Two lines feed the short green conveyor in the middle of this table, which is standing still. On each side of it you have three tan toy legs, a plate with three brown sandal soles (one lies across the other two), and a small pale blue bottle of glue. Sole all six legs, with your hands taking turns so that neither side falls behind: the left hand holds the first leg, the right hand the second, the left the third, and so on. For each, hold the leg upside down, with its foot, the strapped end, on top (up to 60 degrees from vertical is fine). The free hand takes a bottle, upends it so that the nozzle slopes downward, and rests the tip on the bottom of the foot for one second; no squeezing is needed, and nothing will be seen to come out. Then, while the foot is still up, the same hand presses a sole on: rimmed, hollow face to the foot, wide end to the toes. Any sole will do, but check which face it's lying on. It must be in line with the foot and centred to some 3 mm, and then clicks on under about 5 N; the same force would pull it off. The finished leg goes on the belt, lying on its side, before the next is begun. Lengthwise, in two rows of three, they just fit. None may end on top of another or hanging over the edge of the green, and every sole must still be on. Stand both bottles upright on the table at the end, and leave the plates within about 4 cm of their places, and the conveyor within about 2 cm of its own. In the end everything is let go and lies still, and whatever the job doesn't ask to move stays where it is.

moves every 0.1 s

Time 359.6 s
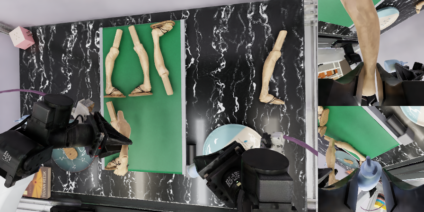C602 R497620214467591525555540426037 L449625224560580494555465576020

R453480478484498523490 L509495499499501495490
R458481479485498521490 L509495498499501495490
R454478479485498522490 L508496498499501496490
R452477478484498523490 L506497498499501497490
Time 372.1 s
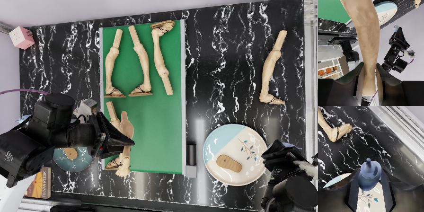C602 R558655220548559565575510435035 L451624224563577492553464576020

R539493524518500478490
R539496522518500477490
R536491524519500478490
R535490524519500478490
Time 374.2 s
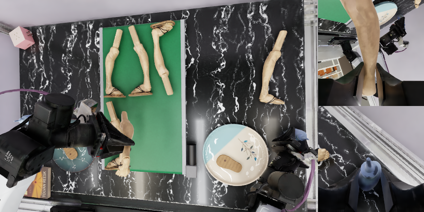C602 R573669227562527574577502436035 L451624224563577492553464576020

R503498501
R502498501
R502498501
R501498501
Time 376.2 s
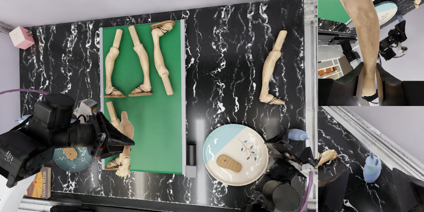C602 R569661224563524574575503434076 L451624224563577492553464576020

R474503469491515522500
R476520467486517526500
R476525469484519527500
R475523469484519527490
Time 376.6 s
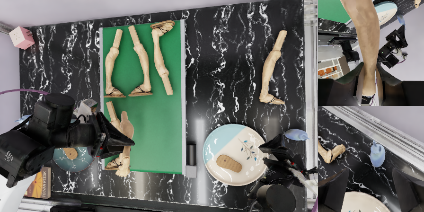C602 R562656220565536566566516426076 L451624224563577492553464576020

R474519468485520527490
R474517467486520526493
R473515466486520526500
R472514466486520525500
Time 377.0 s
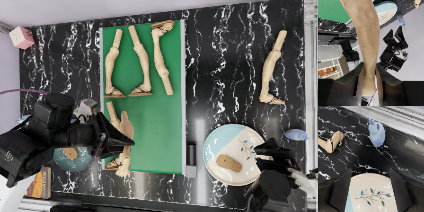C602 R554656216562559551547524415066 L451624224563577492553464576020

R472511466487520525500
R471511467487520525500
R469514467487519526500
R467515468486519527500
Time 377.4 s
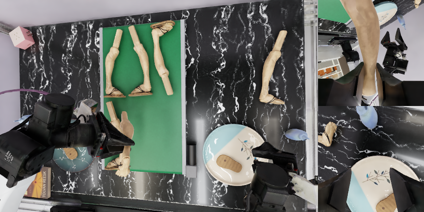C602 R548654213557572539528528408066 L451624224563577492553464576020

R465514469486518527500
R464511470486518527500
R463509470487518527500
R463508470487518527500
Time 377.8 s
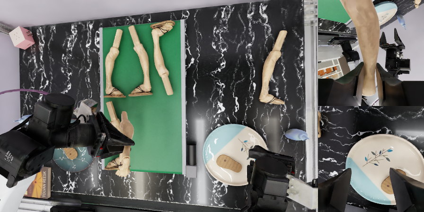C602 R540655209542587525504526403066 L451624224563577492553464576020

R463507470487518527500
R462506470486518527500
R464506471487517526500
R471505474488514520500
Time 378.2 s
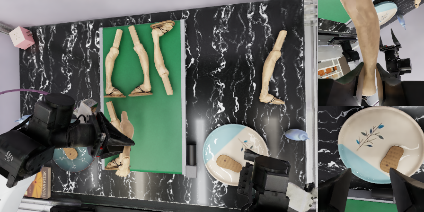C602 R532655207526595516487520403066 L451624224563577492553464576020

R474505475489512519500
R477504477489511517500
R479504478489511516500
R481503480490509514500
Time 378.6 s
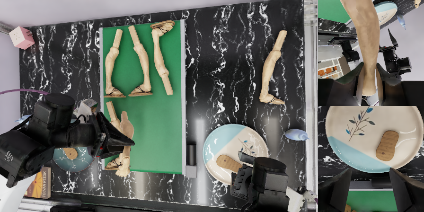C602 R526655204512599511475514404066 L451624224563577492553464576020

R484506481490508511500
R486508482491507510500
R488510482491507509500
R488512481491506509500
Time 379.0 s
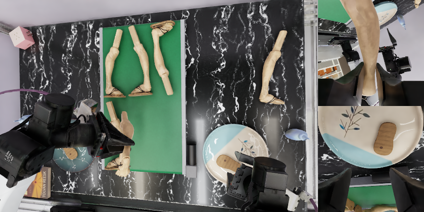C602 R523655204506599510469512405066 L451624224563577492553464576020

R490512480490505508500
R492512479490504507500
R493512479490503505500
R494511479490503504500
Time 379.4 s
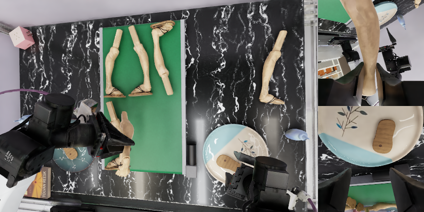C602 R522656204503600509467510406066 L451624224563577492553464576020

R494511479490502504500
R494510479491502504500
R495509481492501503500
R496505485494501502500
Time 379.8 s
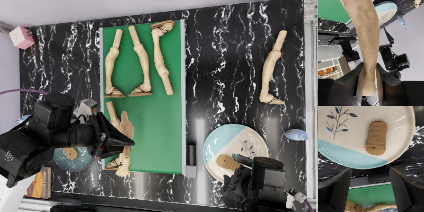C602 R521658201501600504466504406066 L451624224563577492553464576020

R498501491496501501500
R499500496
hold
hold
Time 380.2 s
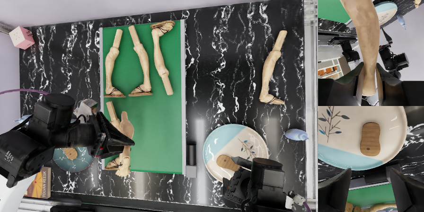C602 R521659199500600501465501406066 L451624224563577492553464576020

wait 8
R505510500
R509520498
R509520498
R507522499
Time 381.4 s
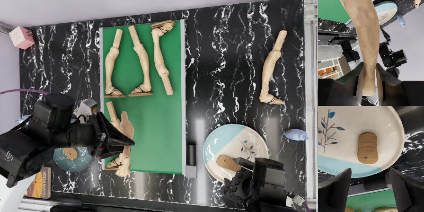C602 R523663197499600499463499407066 L451624224563577492553464576020

R505519504503498500500
R504520504503498500500
R504519505503498500500
R502515505503498500500
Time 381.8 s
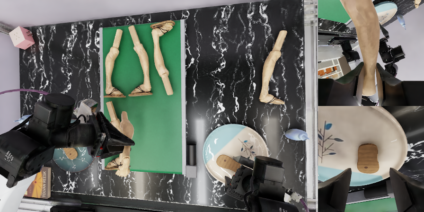C602 R524669197499600499462498407066 L451624224563577492553464576020

R501512506503497500500
R501511505503498500500
R501511504503498500500
R500511503502498500500
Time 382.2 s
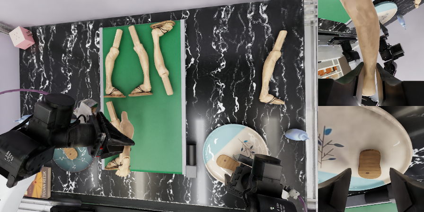C602 R524672197499600500463499407066 L451624224563577492553464576020

R500510503502498500500
R500507503502498500500
R500505502502498500500
R500502502502498500500
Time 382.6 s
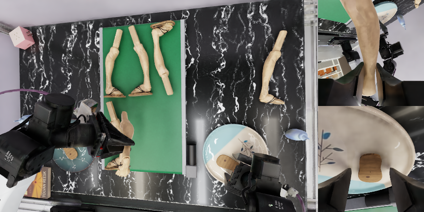C602 R524674198500600500463500407066 L451624224563577492553464576020

R500502502
R500501501
hold
hold
